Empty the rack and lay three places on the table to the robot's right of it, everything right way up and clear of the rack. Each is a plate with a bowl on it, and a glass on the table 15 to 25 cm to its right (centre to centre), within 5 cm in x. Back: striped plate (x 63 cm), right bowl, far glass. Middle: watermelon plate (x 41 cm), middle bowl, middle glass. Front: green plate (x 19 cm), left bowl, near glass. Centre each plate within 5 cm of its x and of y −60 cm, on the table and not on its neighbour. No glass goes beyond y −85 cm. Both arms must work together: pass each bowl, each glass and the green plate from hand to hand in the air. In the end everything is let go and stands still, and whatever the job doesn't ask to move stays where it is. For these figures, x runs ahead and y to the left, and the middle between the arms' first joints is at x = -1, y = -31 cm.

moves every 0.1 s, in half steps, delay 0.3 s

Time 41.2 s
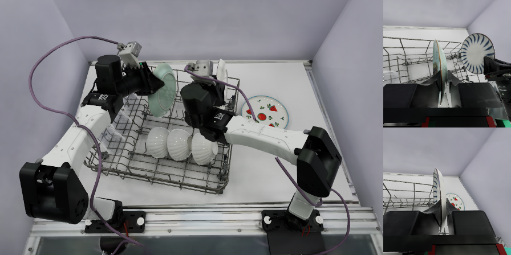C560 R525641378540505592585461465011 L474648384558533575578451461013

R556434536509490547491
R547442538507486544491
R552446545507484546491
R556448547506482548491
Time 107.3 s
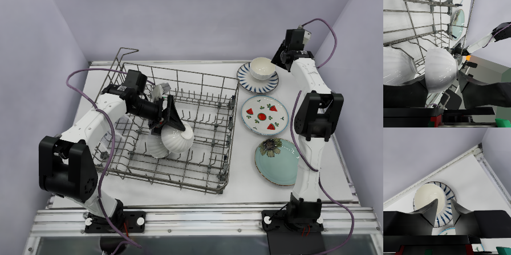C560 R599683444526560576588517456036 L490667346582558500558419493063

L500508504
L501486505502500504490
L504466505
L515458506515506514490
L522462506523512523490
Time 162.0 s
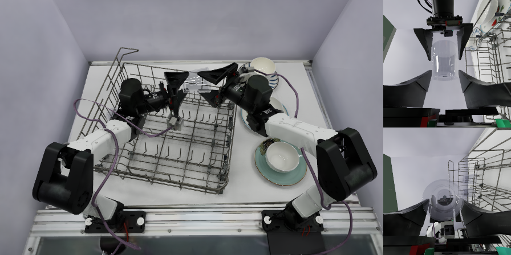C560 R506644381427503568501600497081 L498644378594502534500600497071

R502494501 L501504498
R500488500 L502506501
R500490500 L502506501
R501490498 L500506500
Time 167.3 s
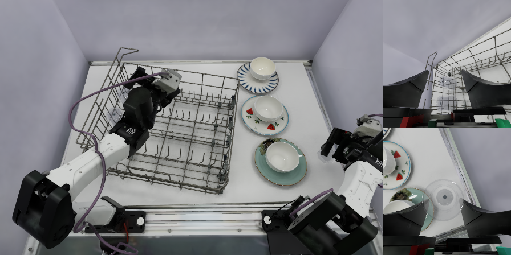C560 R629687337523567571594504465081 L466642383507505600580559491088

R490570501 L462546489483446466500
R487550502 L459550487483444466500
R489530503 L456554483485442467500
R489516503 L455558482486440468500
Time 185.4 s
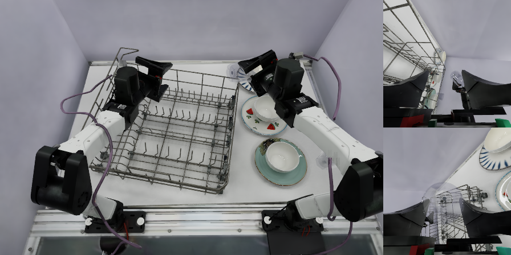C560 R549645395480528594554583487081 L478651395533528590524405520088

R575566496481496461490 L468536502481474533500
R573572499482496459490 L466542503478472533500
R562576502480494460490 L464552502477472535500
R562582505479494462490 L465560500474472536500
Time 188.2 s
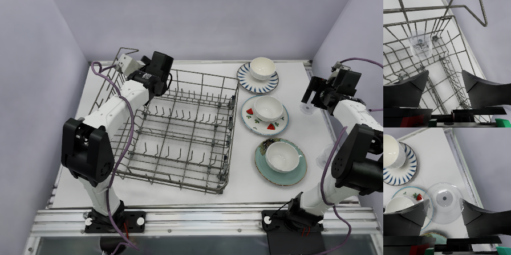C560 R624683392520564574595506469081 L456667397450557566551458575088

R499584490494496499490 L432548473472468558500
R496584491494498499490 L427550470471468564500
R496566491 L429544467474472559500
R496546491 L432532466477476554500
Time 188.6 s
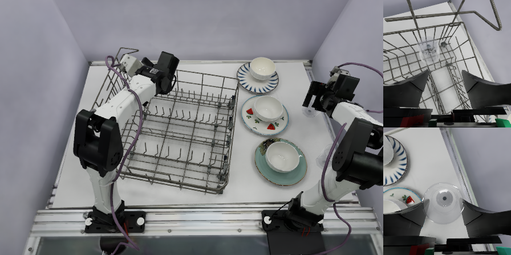C560 R628690392522564574595502470081 L452671397436553555548472583088

R498530492 L444518469483484544500
R497526489 L457504474488490535500
R497530486495498501514 L468500479491494527500
R495532485492498502508 L474502482492496525500
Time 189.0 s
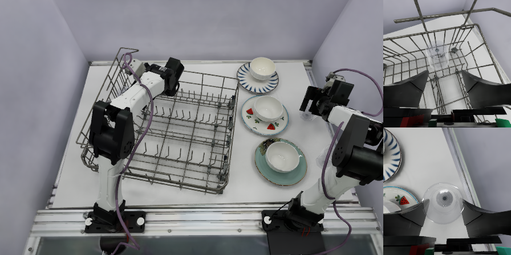C560 R628696392522564574595501470081 L446678396422546543543488590088

R495530485492500502508 L474504485491496523500
R496526488493500503500 L476504486492496521500
R496524488493500503500 L478506487493496519500
R496518491493500503500 L485506491494498515500
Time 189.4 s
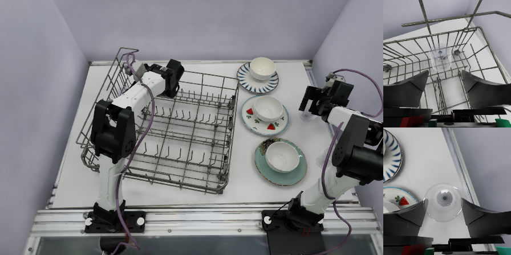C560 R629696393523563574596501471088 L445677395420543541542491590088

R498508496 L490504494496498511500
R495496485 L493500496499500506500
R490490471
R485480459
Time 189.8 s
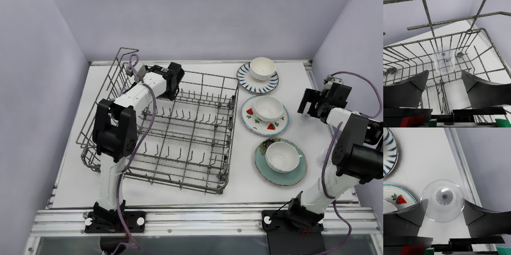C560 R628700391522565573596501471088 L442678393416538539541496591088

R484460453
R490428466
R494416475507500497500
R494424478
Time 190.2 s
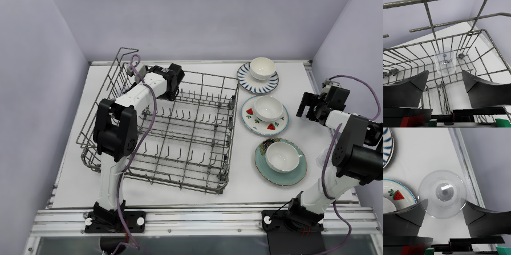C560 R626702387521568570596501471088 L442677393415536539541498591088

R495438481
R498448485 L502496501
R501446491 L502496501
R502442497 L503496499
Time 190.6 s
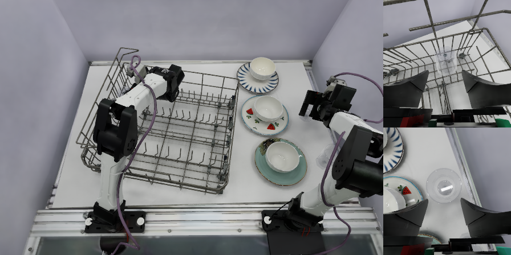C560 R625693384522566572596500471088 L441678393415536539541498591088

R501440498 L501496498
R500440500507500500500 L501496498
R500440500505500499500 L501496498
R502440501505500499500 L501494498
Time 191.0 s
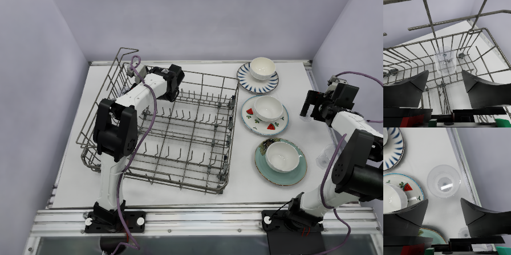C560 R625691381521568570596500470088 L442678393415536539541498591088

R502444501507500500500 L501494498
R502452501507500500500
R502458501507500500500
R501460503507500500500
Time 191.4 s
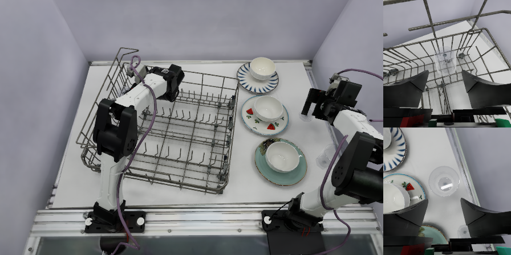C560 R625688381521568570596500470088 L442678393415536539541498591088

R501460503508500498500 L500504500
R502460504508500498500 L502504501
R501462505508500498500 L502504501
R501472505
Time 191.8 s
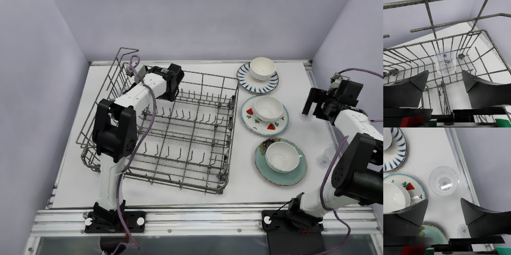C560 R625687381522568570595500470088 L442677393415536539541497591088

R501490503
R498504499
R497508498
R498508499
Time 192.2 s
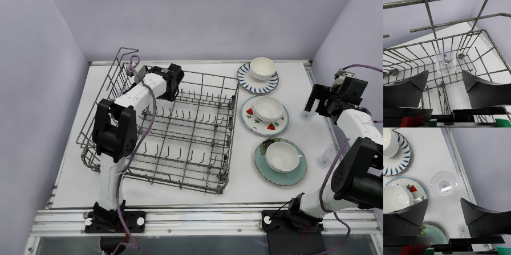C560 R625681381523565573595500470088 L442677393415536539541497591088

R500506500
R500506500
R500506500
R500506500
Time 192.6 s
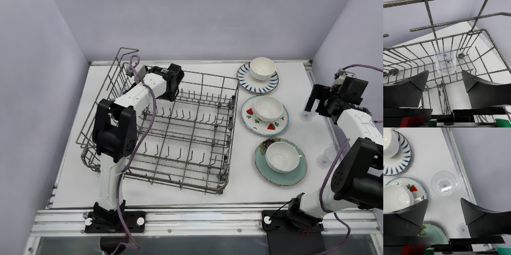C560 R625681381522565573595500470088 L442677393415536539541497591088

R500506500
R500506500
R500506500
R500506500
R500504500
R500504500
R500504500
R500504500
R500504500
R500504500
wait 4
L488510504
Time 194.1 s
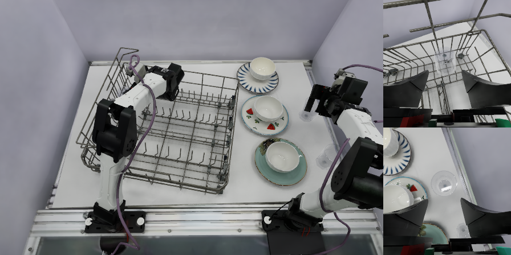C560 R625682381522565572595500470088 L442677393415536539541497591088

L476516509
L463524515
L454532514
L453528516
L455522520
L462512521507502497500
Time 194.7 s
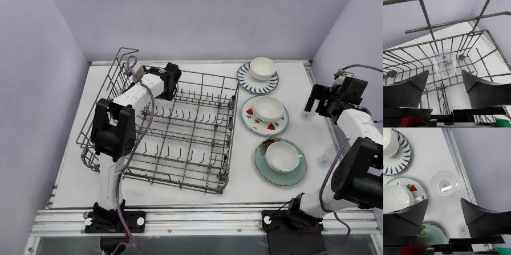C560 R625682381522565572595500470088 L438680395415536538540499591088

L463502522509502496500
L478488517509502496500
L489482510509502496500
L500478504509502496460
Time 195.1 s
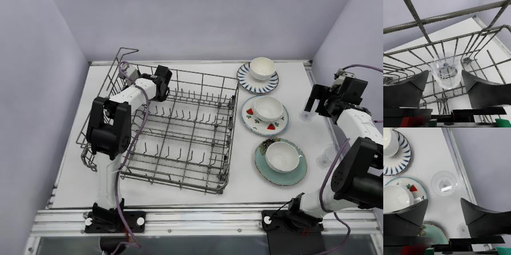C560 R625682381522565572595500470088 L431688397414537536540502592088

L501478498509502496460
L500478496508502498471
L499478495508502498476
L499480495507500497476
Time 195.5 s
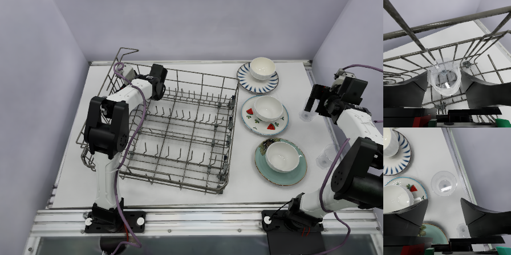C560 R625682381522565572595500470088 L428688399414537536540501592075

L498480496505500499476
L501466498
L504458498
L509434496
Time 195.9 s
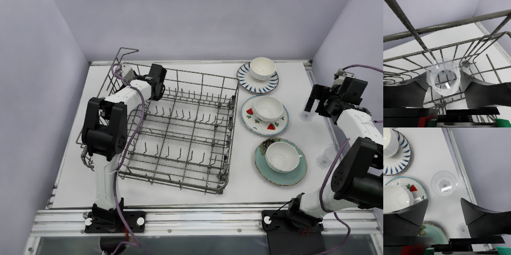C560 R625682381522565572595500470088 L429687399416538538541499591073

L517404494
L527384493504500500490
L539380493509502496490
L544392489509502493490
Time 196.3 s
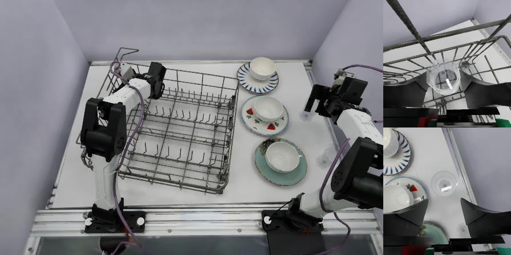C560 R625682381522565572595500470088 L428684398415538538541500591073

L534408483509506485490
L528426480513512475490
L533446480516520465490
L543456486519526460490
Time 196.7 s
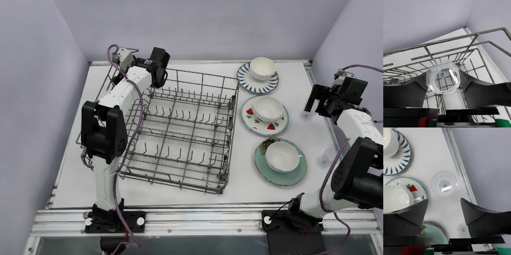C560 R625682381522565572595500470088 L434667399417538541542494591072

R487484499501500503500 L562472502523530458490
R472470500503500507500 L575490515524532456490
R445460498507502516500 L583508521519532460490
R421452495512504523500 L586512524518530462490
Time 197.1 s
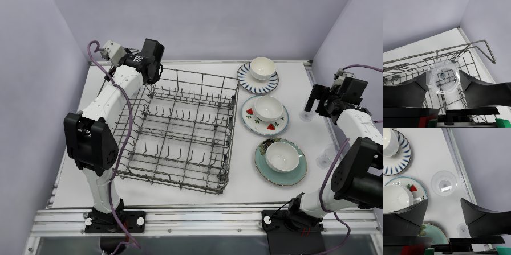C560 R625682381522565572595500470088 L436656394426545550546479586072

R404440494517504526500 L583508524519528465490
R399442489518506529500 L581504520521526466490
R398458483515508533500 L578498518521526466490
R399470482513508533500 L578492518521526466490
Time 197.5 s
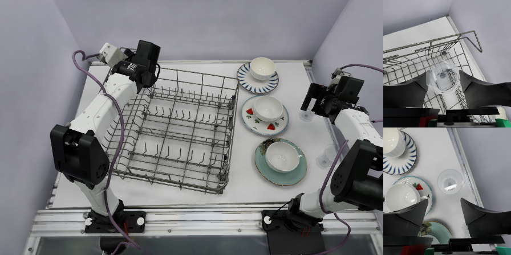C560 R619680382519565574595507470088 L444655394442552562551464578072

R427482482507508527500 L565490520519520472490
R430474484510508527500 L564490517519520472490
R431468487512510526500 L565492516518520469490
R414464484515510530500 L569492513519522467490
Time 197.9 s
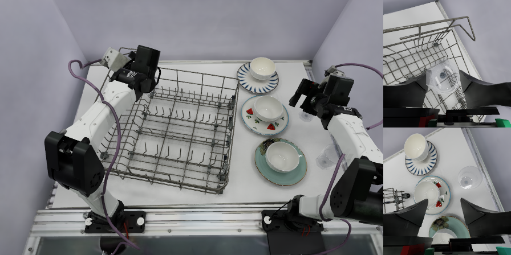C560 R603674381510560579593522471088 L451656394455555571553452570072

R433464488514508523500 L561488515517518471490
R438460491516510524500 L564482517520518470490
R439458494518512525500 L567482517521520468490
R421456492518512529500 L571484514523522465490
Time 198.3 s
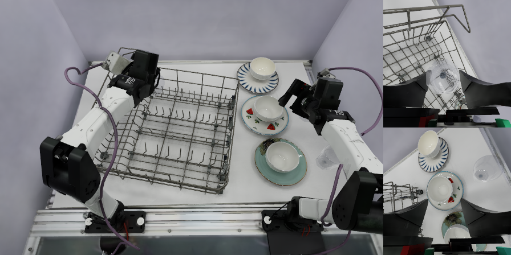C560 R591672379503559581590534472088 L456656393466555576553444564072

R438458495516510524500 L562482514520520470490
R442454496518512525500 L562476516521520468490
R443456494517512526500 L565472516522522467490
R426456488519512530500 L572474513523524465490
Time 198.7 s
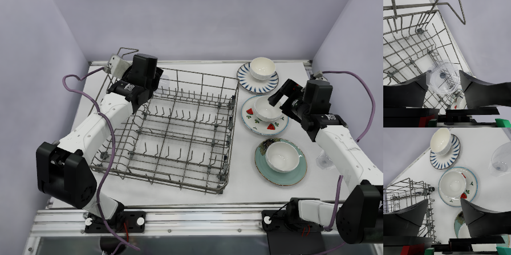C560 R579669377498554584585546473088 L461656392476553581551436557072

R442458491516510524500 L563478512520520470490
R446456493519512527500 L565472513521520468490
R446452493518512529500 L567470512523522465490
R430452488520512533500 L572470508524526463490
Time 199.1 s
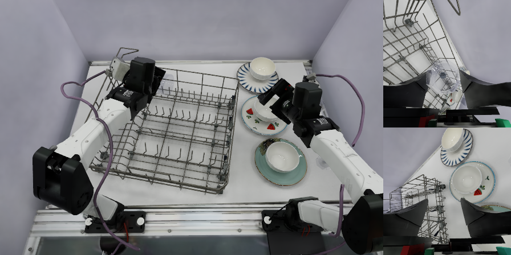C560 R568665375492550587578557474088 L466655392488550586548427550072

R419446484521510536500 L578466507525528462490
R423442484521512538500 L580460506526528460490
R431442487521514538500 L580458506527528458490
R432440485522514541500 L580456503527530458490
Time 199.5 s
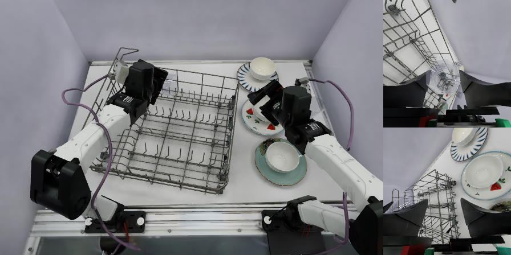C560 R557662373487544589570567477088 L471655391499546589543420542072

R433440483522514541500 L579454501529530459490
R436438483522514541500 L577450500529530459490
R435436484521514543500 L578448495530530457490
R434438486521514543500 L576444494530532457490
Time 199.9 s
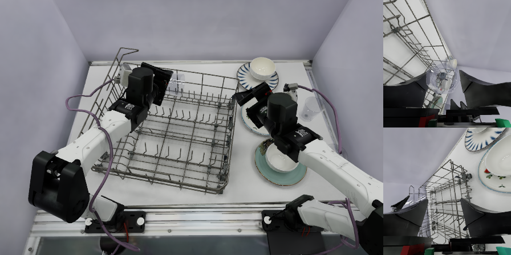C560 R543657370481535592559579482088 L478654391513539591535412533072

R436446490518514541500 L572444492529532459490
R434458493515514541500 L572442489529532459490
R432462497512516542500 L573444488529532459490
R434462498513516540500 L569452485528532461490
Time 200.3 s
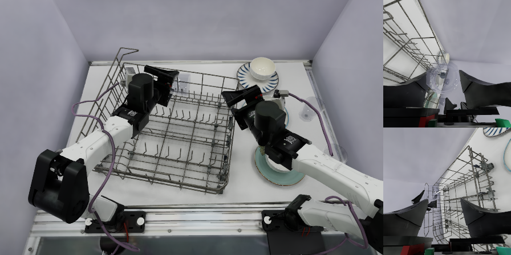C560 R530650366476523594543590489088 L484653390526529592525406523072

R436460506513516540500 L564460487523530465490
R443452513515516541500 L555470491519526472490
R452444518516516540500 L548478494513522478490
R459440518515514537500 L544482493513520482490
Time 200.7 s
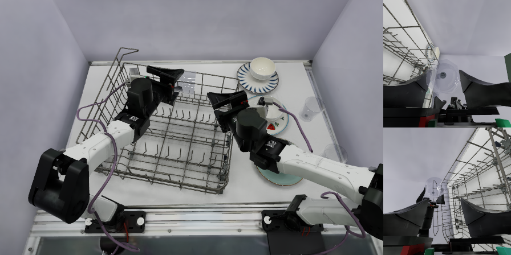C560 R517651364475517595529595491088 L490648388538516591513401511072

R467440513513510533500 L538486495509518485490
R475444515511510528500 L535494495507516488490
R477452514509508524500 L532498498506514490490
R480458514509508520500 L529500499505512491490
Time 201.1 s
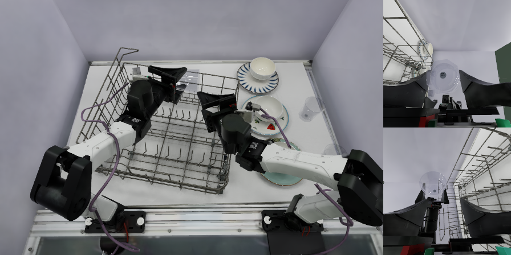C560 R509650365477510597517598493088 L493645387543508590506400506072

R481464512508506519500 L529502499504512493490
R482466510507506516500 L529504499504512493490
R479466511507504516500 L526502499503510495490
R483464509505504515500 L517496499503508495490
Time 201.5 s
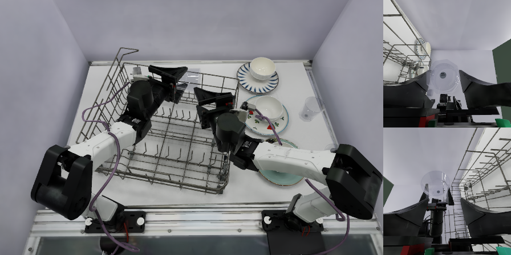C560 R505648368479506598509600496088 L494644387545505589504400504072

R488466504504504512500 L505486499505504496490
R492468502504504509500 L500484500505502496490
R493470500505502508500 L497490501
R493472500503502507500 L496496502
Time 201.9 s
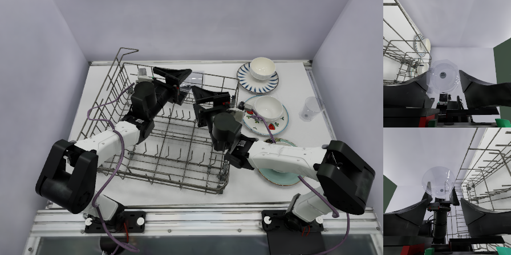C560 R503648369480504598505600497088 L497646387549505587502400504072

R495474501503502507500 L495500504
R496478500501502505500 L496500502
R497488501 L496500502
L496500502
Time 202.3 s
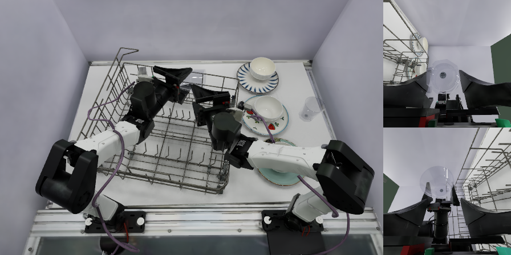C560 R503646369480503598503600498088 L498644386550502586500400502072

L496502502
R500506500 L496500502
R500506500
R500506500
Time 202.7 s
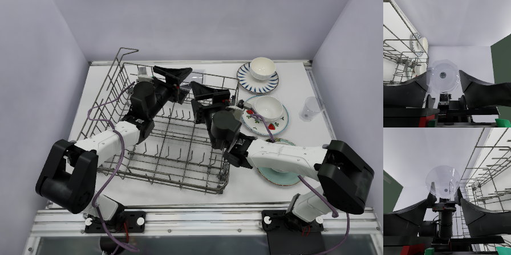C560 R502643369481501598500600499088 L498644386550502586500400502072

R500504500
hold
hold
hold
